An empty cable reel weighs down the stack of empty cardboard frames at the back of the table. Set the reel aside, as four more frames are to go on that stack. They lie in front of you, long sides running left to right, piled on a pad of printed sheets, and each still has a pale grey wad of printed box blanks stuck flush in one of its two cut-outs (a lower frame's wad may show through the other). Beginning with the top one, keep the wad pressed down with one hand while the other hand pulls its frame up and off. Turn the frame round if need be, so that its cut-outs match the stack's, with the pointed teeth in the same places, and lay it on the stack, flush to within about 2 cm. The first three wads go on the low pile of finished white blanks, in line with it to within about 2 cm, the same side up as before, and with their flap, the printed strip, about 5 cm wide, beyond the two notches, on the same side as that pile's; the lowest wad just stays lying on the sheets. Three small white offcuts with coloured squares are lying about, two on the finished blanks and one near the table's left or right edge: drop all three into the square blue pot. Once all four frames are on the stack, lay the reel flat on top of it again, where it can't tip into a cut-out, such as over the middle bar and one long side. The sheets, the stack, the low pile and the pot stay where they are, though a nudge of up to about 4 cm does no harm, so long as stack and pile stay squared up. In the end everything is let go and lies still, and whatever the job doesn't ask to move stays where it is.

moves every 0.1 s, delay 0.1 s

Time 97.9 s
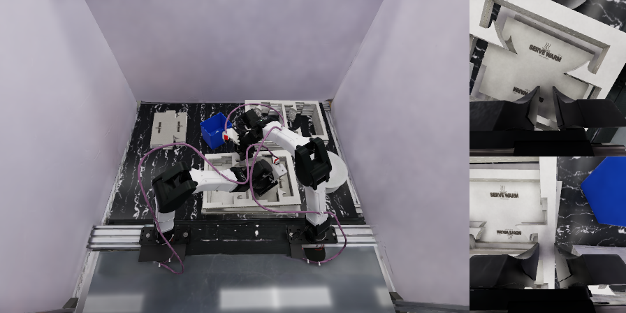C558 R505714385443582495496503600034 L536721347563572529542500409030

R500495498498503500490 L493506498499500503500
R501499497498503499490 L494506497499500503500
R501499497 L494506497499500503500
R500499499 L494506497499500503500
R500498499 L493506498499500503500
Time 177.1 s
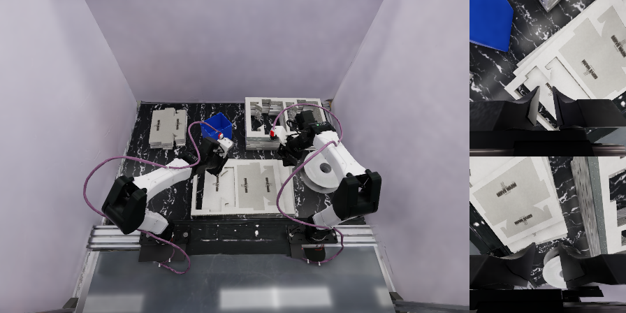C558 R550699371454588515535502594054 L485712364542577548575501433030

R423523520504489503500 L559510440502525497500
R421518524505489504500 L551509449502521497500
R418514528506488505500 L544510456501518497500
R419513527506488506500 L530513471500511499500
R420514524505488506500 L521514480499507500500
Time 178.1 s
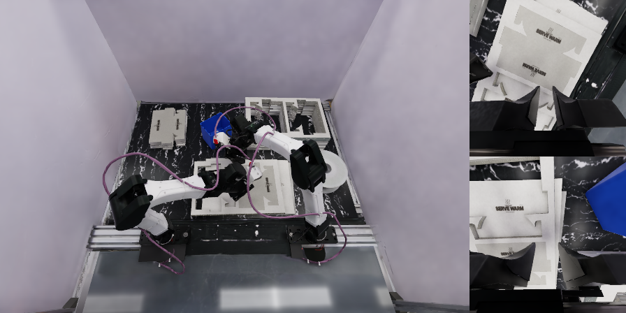C558 R496716380447585498500502600054 L509714339559575530545501411030

R489497505502498503500 L503507498
R492498503502499502500 L502507498
R493498502 L500507498
R493498502 L499506498
R494499502 L498504499
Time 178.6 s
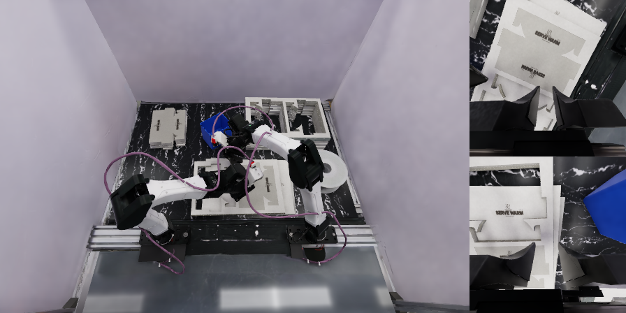C558 R494715381446584498499502600054 L510715339560574530545500410030

R494499502 L499502499
R495499502
R497499502
R498499502
hold
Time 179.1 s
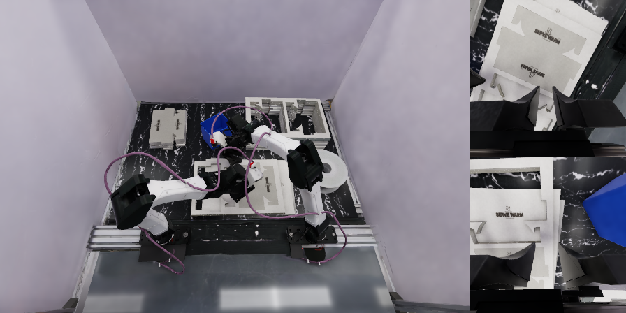C558 R492715381445584499498501600054 L510715339560574530545500411030

hold
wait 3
R500509499499499500500 L505507503
R499518499 L512513507
R498526498499498500500 L519520511
R500532497 L525522514
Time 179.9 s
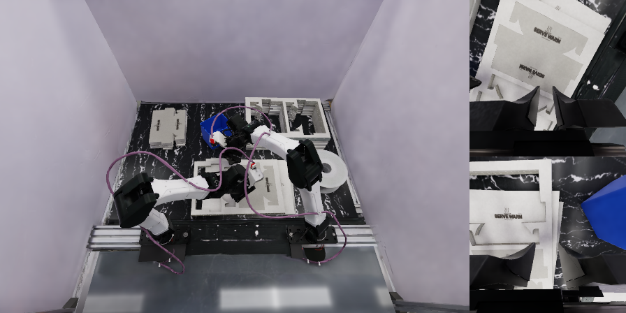C558 R491716382444583499498500600054 L511719339558576529545500411030

R502532495 L527514515501500497500
R502528495 L528506516503500494500
R502520496 L528500516503500493500
R501515496 L525505515503500494500
R502512496 L519507511502500496500
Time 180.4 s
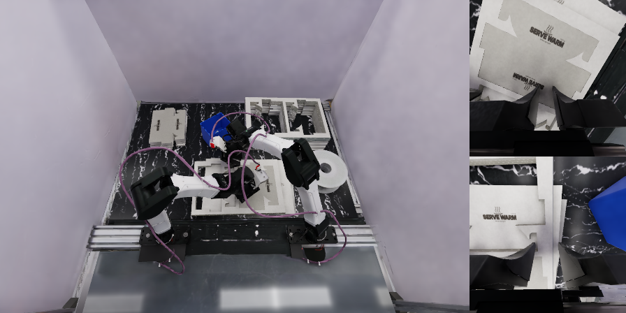C558 R491725382444583498498501600054 L517726342558576529545500411030

R503510495 L510509507
R504510493 L505509504
R504509493 L501510502498500503500
R504509493 L498510501498500504500
R505509493 L498509501498500504500
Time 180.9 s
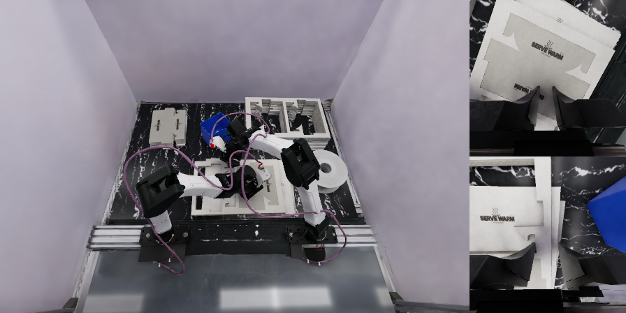C558 R491725383444583499498500600054 L521726344562572531545500411030

R504508493 L498509501498500504500
R503506495 L498509501498500504500
R501502498 L498509501498500504500
L498509501498500504500
L498508501498500504500
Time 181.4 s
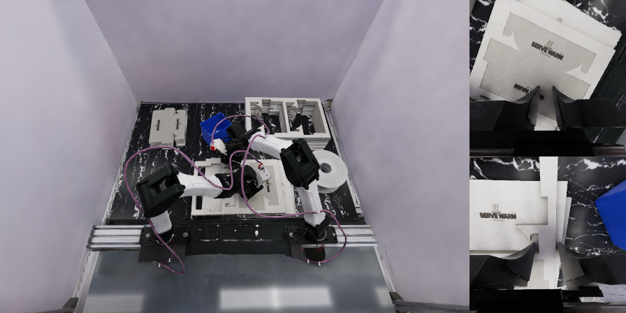C558 R492727381445583497497501600054 L521727344562572531545500411030

L498508501498500504500
R500499501501500500460 L498508500498500504500
R500499501500500500460 L498509500498500504500
R500499501500500500460 L498509500498500504500
R500499500500500500468 L498509500498500504500
R500499500500500500468 L498509500498500504500
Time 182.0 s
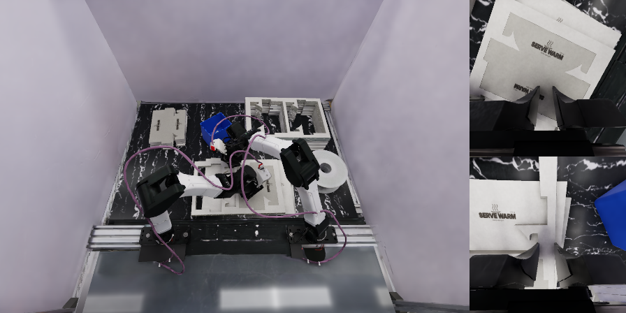C558 R492727381445583497496501600034 L521727344562572531545500411030

R500499500500500500468 L498508500498500504500
R500494500 L498509500498500504500
R500489500 L498509500498500504500
R500481500499500502490 L498509500498500504500
R500474500 L498509500498500504500
R500468500498500505490 L498509500498500504500
R498462500498500507490 L498509500498500504500
R498461499498500509490 L497510499498500504500
R497458499497501511490 L496510499498500505500
R497458499498501510490 L496510499497500505500
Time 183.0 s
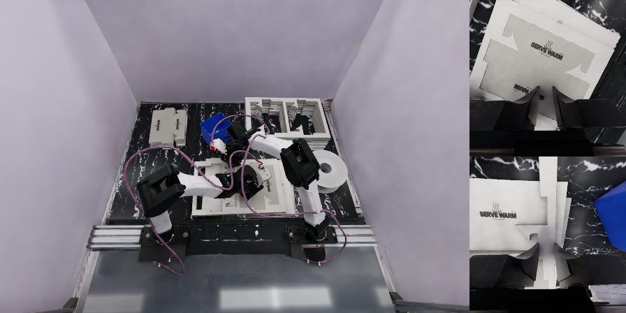C558 R492727381445583497495501600034 L522726345563571532545500411030

R497458499498501509490 L496510499497500505500
R497459499498501505490 L495510499497501505500
R497460499498501502490 L495509499497500505500
R497461499497501498490 L495509499497500505500
R497467498497501495490 L495510499498500505500
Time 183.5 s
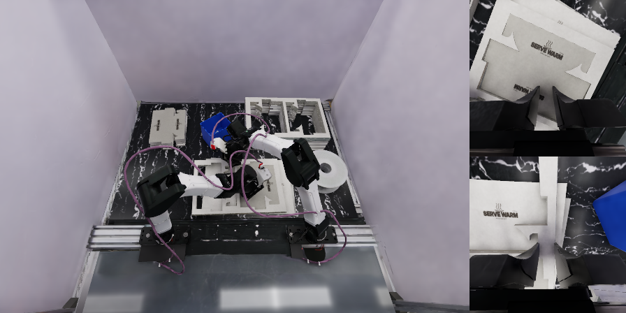C558 R492724381445583495494502600034 L522726345563571532545500411030

R498479498497502493490 L495509499498500505500
R501493497497502491490 L495509499498500505500
R505500493497502491490 L495508499498500505500
R508500493496503493490 L495508498498500505500
R508494495498503495490 L495508498498501505500
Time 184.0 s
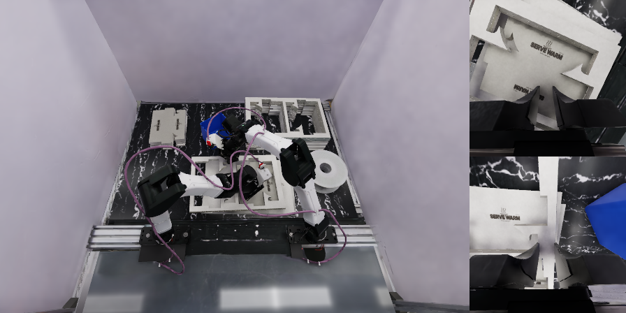C558 R490720382449586494493503600034 L522727345562572532545501411030

R506491498499503497490 L495508498498501504500
R505490499499503498490 L495508498497501504500
R504490499499503498490 L495508498498500504500
R503490499499503499490 L495508498498500504500
R502491500 L495508498498500504500
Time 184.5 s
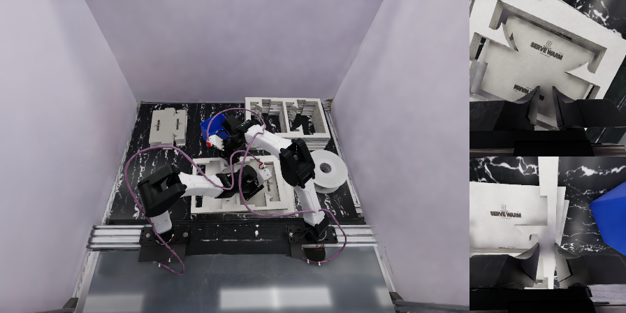C558 R491720381452587494494504600034 L522727345562572532545501411030

R501493499 L495508499498500504500
R501494500 L495508499498500504500
R500495501 L495508499498500504500
R499495501 L495508499498500505500
R499495501 L495508499498500504500
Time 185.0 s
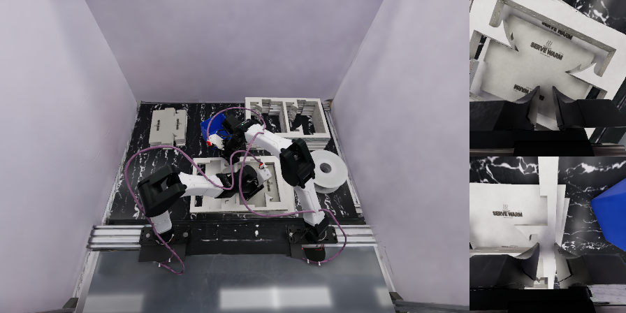C558 R492719381453588493496506600034 L522727345562572532545501411030

R499495501 L495508499498500504500
R499495501 L495508498498500504500
R499495501 L495508498498500504500
R499496501 L495508499498500504500
R499496501 L495508498498500504500
R499496501 L495508498498500504500
R499497500 L495508499498500504500
L495508498498500504500
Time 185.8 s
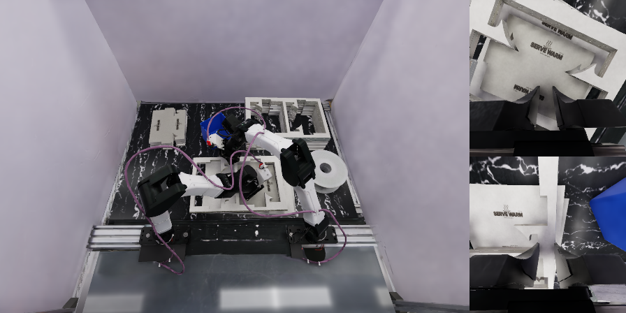C558 R491719381452588494496505600034 L522727345562572532545500411030

L495508498498500504500
L495508499498500504500
L495508499498500504500
L492493497498501503500
L490478495499501501500
L482454490500501500500
L476431486500501498500
L473411488502504496500
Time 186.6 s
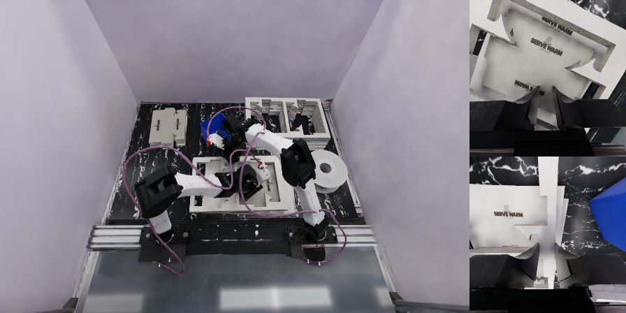C558 R491718381452588494496505600034 L518724343559574531545501411030

L474400493503508494500
R500494500 L473402500503516496530
R501487500 L467411505502522501530
R507468503499504500490 L464420506501527505522
R515453504498508500490 L463425501501531506500
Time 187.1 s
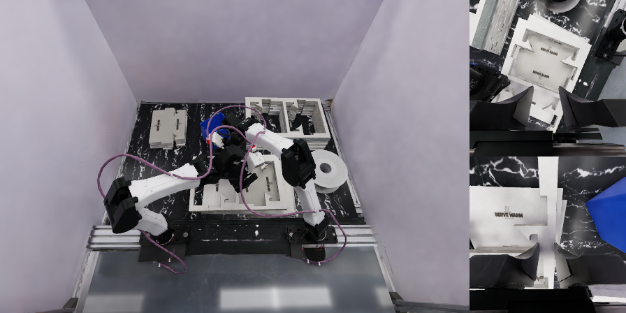C558 R491716381452587495496504600034 L510690345565570527537501407059

R527440506498515501490 L470442494500529505500
R539432509498523502490 L476461489499525505500
R547443511498531503490 L484484485498518504500
R547457512498536503490 L490492486498513502500
R541479512498540503490 L495491490500508499500
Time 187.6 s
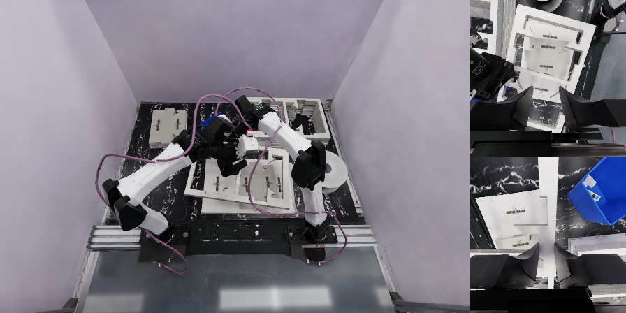C558 R500693385447585506515502599034 L501673346565575512515503401060

R536498512497541503490 L498488495501506497500
R531508517498542504490 L500486498502504496500
R529508523500543505490 L502485499502504495500
R529504527503544506490 L502486500502503495500
R528500529504545506490 L501489501502502496500
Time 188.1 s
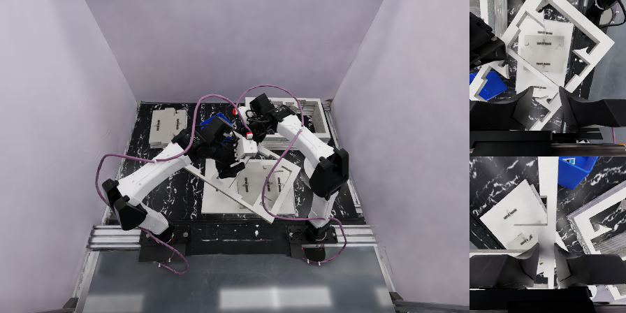C558 R515689385454585526557506582034 L500673345565576508510502400060

R528498529505545506490 L500494500
R528499529504545507490 L500496499
R529502529504545507490 L500496499
R530503529504545507490 L500496500
R531502529505545507490 L500496500
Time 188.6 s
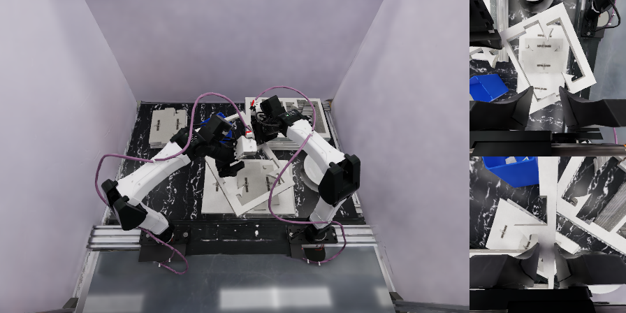C558 R527688390469584546588508546034 L500671345566575507508502400060

R530501529506545507490 L500497500
R531500529506546506490
R532498529506546506490
R532499529506546506490
R534499527505546506490
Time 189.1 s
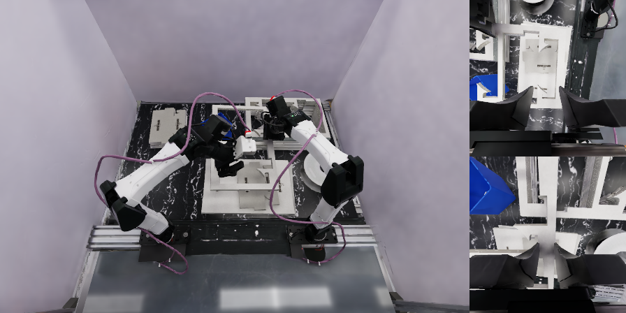C558 R538689394491583555599511499034 L500670344567574508508503400060

R534499527504546505490
R533499529504546505490
R533502530504546505490 L502515504500500501500
R534507529504547504490 L503530507500501502500
R536510527503547503490 L505560512499503505500
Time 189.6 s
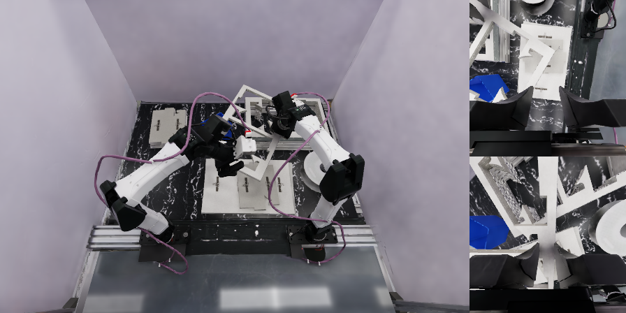C558 R549686398513583554587516453034 L501671345567574508508504400060

R537509527503547502490 L505588515498504509500
R537509527504546502490 L505602519498505510500
R538510526503546501490 L507606521499506510500
R539511524503546500490 L505591518500505508500
R540512524502546499490 L503574513501503506500
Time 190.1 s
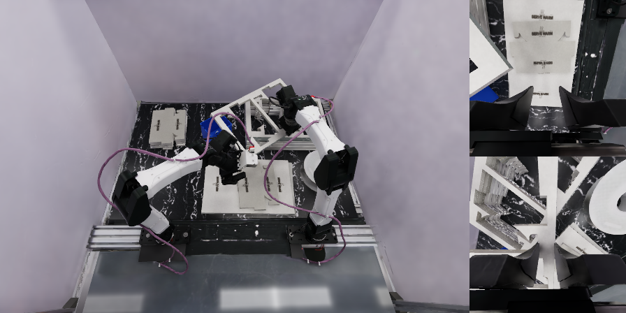C558 R560687402532586539553518417034 L502700348559581501503499400060

R540515522502545498490 L500551508501502503500
R541516520501544498490 L497539505501501503500
R538525516498535496490 L494529503500500503500
R533532513496526494490 L492524501499500504500
R526533510495516493490 L491521500498500505500
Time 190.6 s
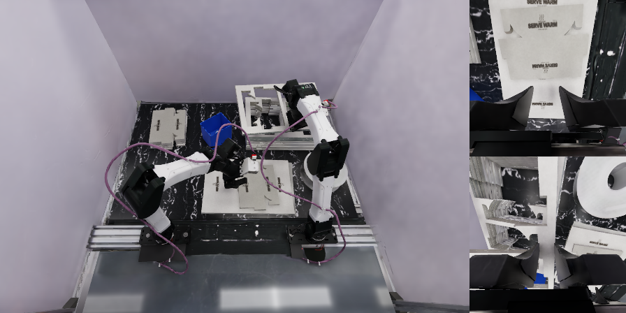C558 R570689407542589519509517402034 L504713351558581501501501400060

R519530509496509492490 L491520499498500505500
R514520511499505493490 L490521497498500505500
R513513513502504493490 L490520497498500505500
R513510513503503493490 L490518497498499505500
R513510513502503493490 L493512499498499504500
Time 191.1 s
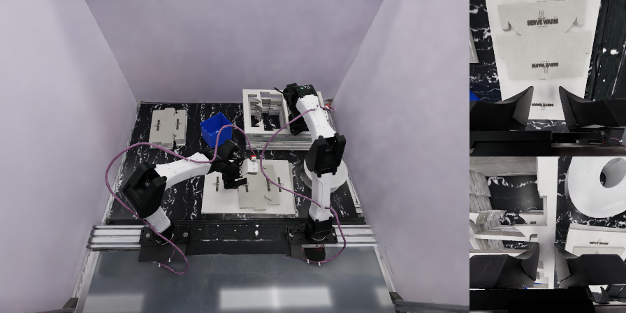C558 R572695406543589510501510401034 L503716350557582501501500400060

R513510513502503493490 L496506500
R513511513502503493490
R512510512502503493490
R511507511502502494490
R508502509503501496490
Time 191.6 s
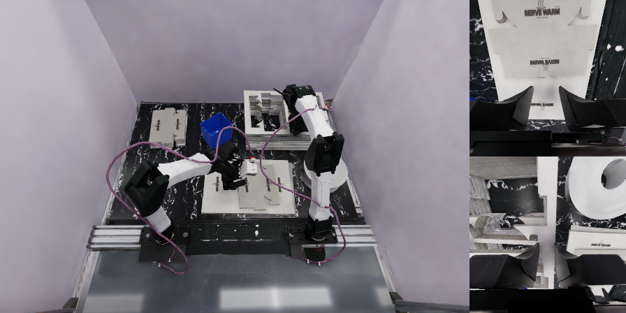C558 R574697407546588508500509400034 L501719351555584500501499400060

R505498506503500497490
R501496504503500499490
R499496501
R498497499
R498497498
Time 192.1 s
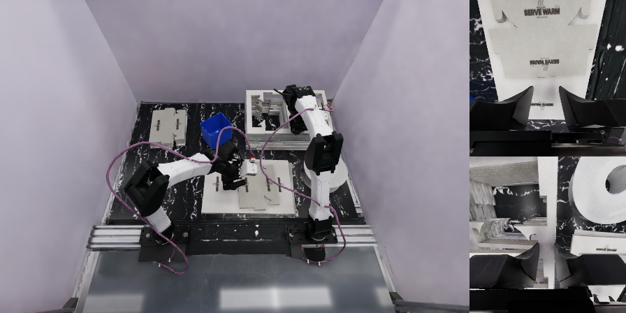C558 R576698409550586510499512401034 L501719351555584500501499400060

R498497498
R498498498
R498498498
R498497498
R498498498
R499498498
R499498498
R498498498
R499498499
R499498499
R499498499
R500504499498500500490 L499509500
R501510499495500500490 L498518501
R501517499493500500490 L499523501
R500522499492500500490 L502523504
R500525500492500500490 L505517507502500498500
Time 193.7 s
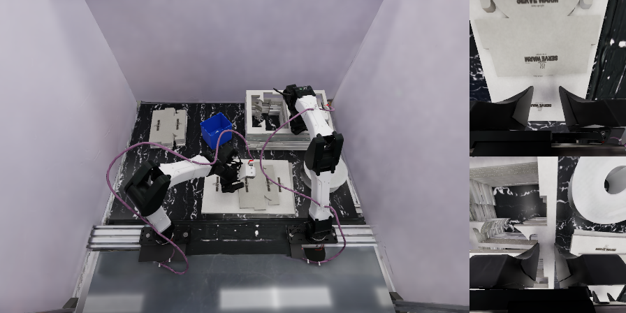C558 R576698409550586510499512401034 L499723349553585499502497400060

R500527500492500501490 L506512508502500497500
R500526500492500501490 L506506508503500497500
R500523500493500501490 L506504507502501497500
R500523500493500500490 L505503505
R501523500493500500490 L504502505
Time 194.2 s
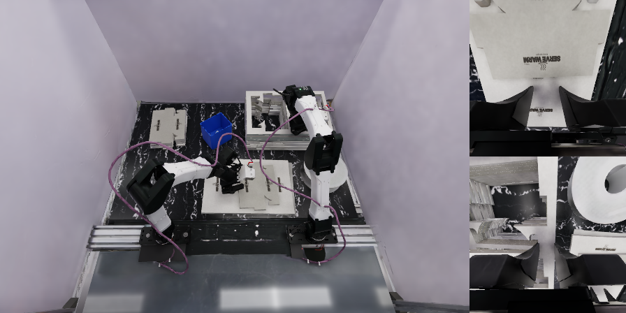C558 R576699409549587509499511401034 L500727350554584500502498400060

R501523500493500500490 L504502504
R501521500493500500490 L504502504
R501513500495500501490 L504502503
R502504500 L503500502
R502502499 L503498501
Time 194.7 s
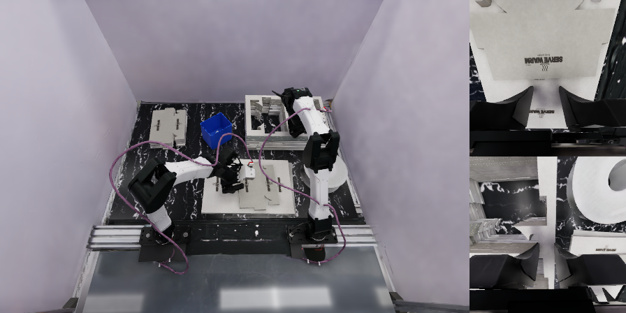C558 R575704409549587504499505400034 L500728351554584500502499400060

R502502499 L502498500
R501502499 L502498500
R502502499 L501498500
R501502499
R501502499
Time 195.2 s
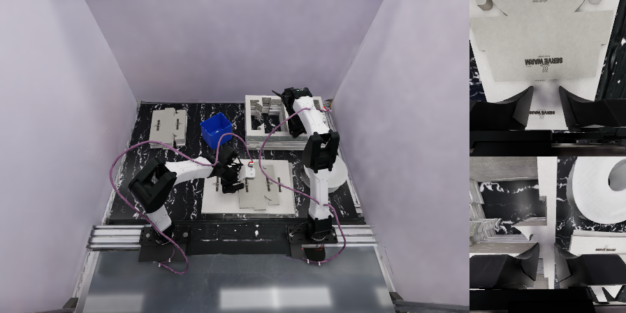C558 R575704409548587504499505400034 L501728351555584500501499400060

R501502499
R501501500
R501501499
R501501500
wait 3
R501501500500500499521
R501501500500500499521
R501501500500500499521
R500501497
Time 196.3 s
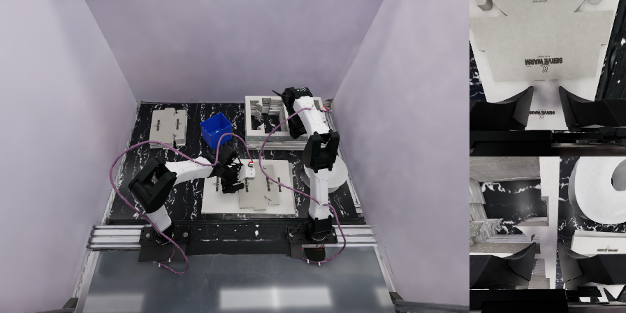C558 R576704410548588505498506400052 L501728351555583500501499400060

R499499496
R499499496
R499499496
R498493495500499500500 L504499500
R496487494502499500500 L508499501
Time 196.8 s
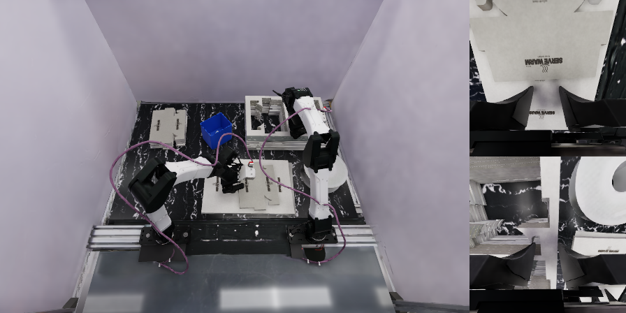C558 R576705410549587505498506400054 L501728351555583500501499400060

R496475493505499501500 L519499502
R496463492508498501500 L529500502
R497449490512495501534 L536503501
R497440488515492501534 L537505499
R502453477511476500524 L530504500500498502500
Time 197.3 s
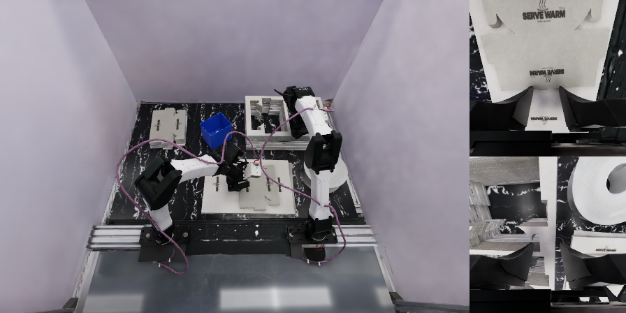C558 R577699409549587508499510400075 L508727352556583499500499400060

R506471470506462500500 L524504499500498502500
R510488466503450498500 L508497499500497502500
R509492473504444498500 L496490499500497502500
R509496480505441499500 L477475499500497502500
R506497482506439499500 L464460499
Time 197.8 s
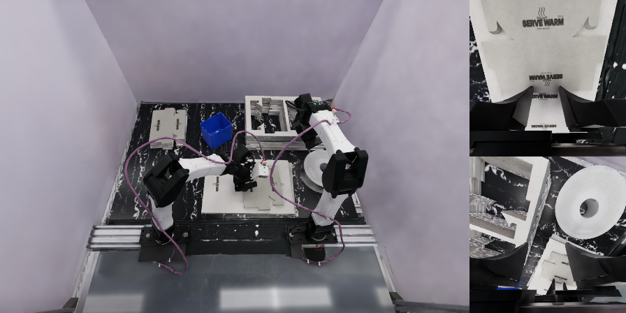C558 R581694390543587526541507409087 L514726352555583498499498400060

R503501484507437498500 L449449500
R502503484508436498500 L440448499
R501506485509435498500 L442460493
R501508486510434498500 L448473488498503503500
R500512488512435498500 L462487485496504504500
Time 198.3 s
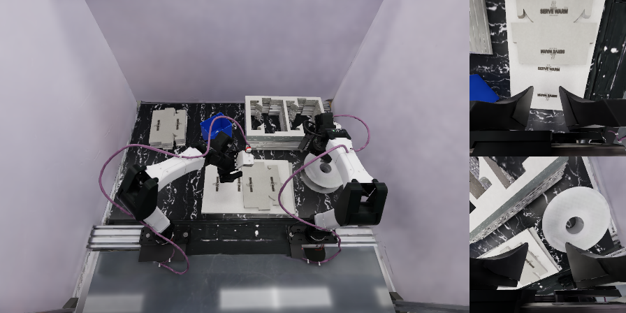C558 R587699376520587544588504452087 L496707355558582505505503400060

R498514489513435498500 L473494486496505504500
R496512493514441498500 L484499488497504503500
R495508497515446499500 L492499491498504501500
R493502503515458500500 L497498494
R493498507514467501500 L499497496
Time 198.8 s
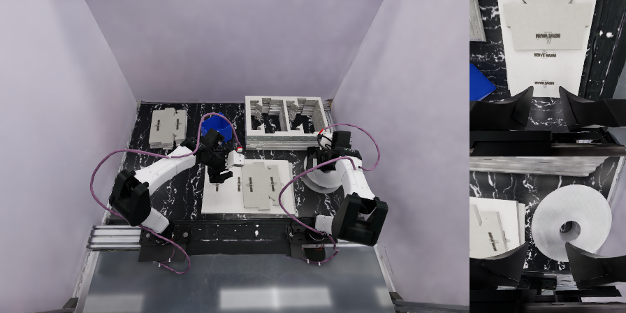C558 R591709366493587549599502510087 L488705352554584501503499400060

R491493510513477501500 L499497497
R490491512512484502500 L499497497
R490491511511489503500 L499498498
R491491511510493504500 L500498499
R491491510509494504500
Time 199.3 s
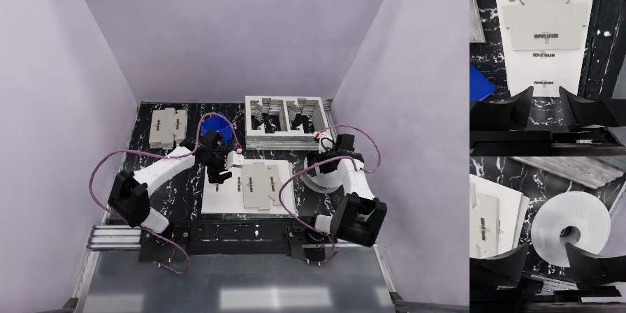C558 R591710365485585550595500530087 L488704352555584500501499400060

R492491510509495504500
R493491509508496504500
R494494507506497503500
R496497505503498502500
R497500502
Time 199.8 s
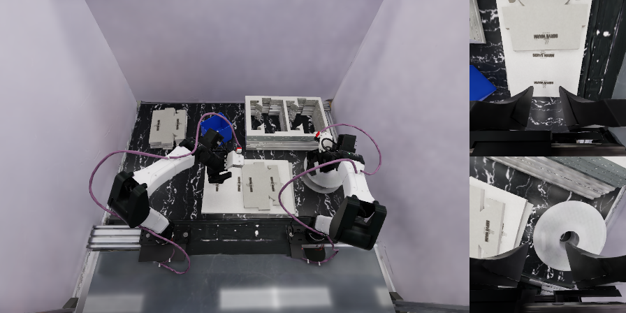C558 R590707368481581556594499534087 L488704352555583500501499400060

hold
hold
R500502499
R500502499
R500502499
R500501499
R500501499
R500501499
R500501499
R501501499
R501501498
R501501498
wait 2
R501510499
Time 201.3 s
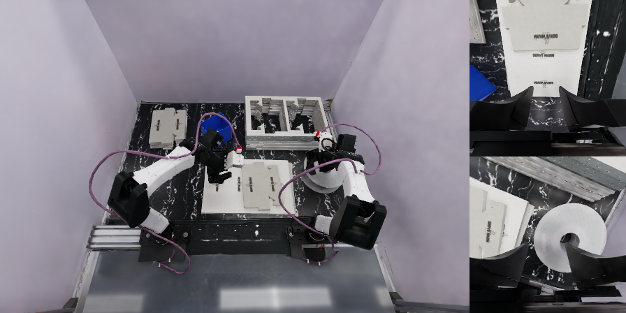C558 R589707368480580556594500534087 L488704352555583500501499400060

R502519499
R502526499
R502527501
R503521506503500499500
R503516509505500499500
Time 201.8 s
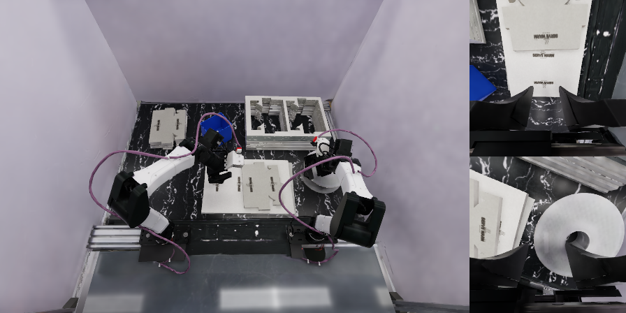C558 R589715366479582553594502534087 L488704352555583500501499400060

R503514507504500499500
R502511506503500500500
R501505505
R501502505
R501501504
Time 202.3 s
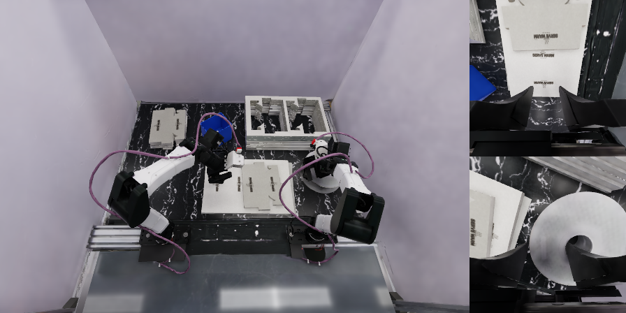C558 R589720367479582554594501534087 L488704352555583500501499400060

R501500504
R501500503
R501501503
R500500503
R500500502
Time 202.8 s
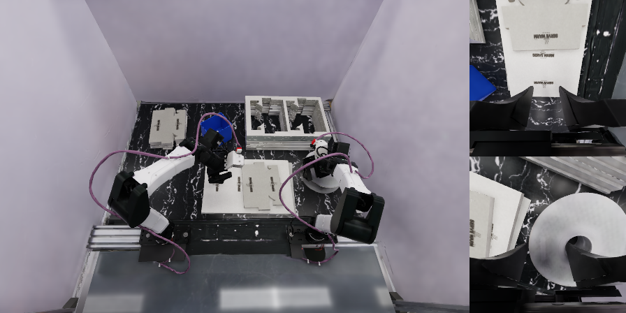C558 R590720367480581555594500534087 L488704352555583500501499400060

R500499502
hold
hold
hold
hold
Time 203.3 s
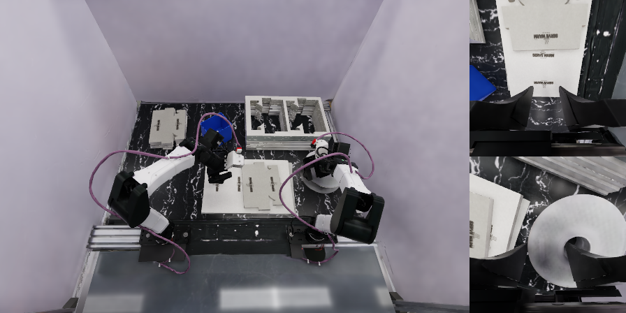C558 R590720368480581556594500534087 L488704352555583500501499400060

hold
hold
R500500499500500500460
R500500499500500500460
R499500499500500500460
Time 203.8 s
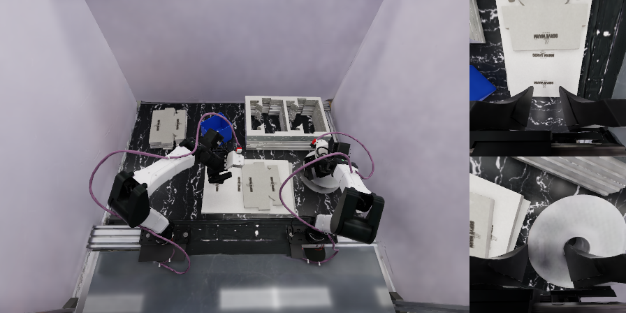C558 R590720368479580556594500534078 L488704352555583500501499400060

R500500499500500500460
R500500499500500500460
R500493499
R499487499
R500473499
R500459499
R500454502
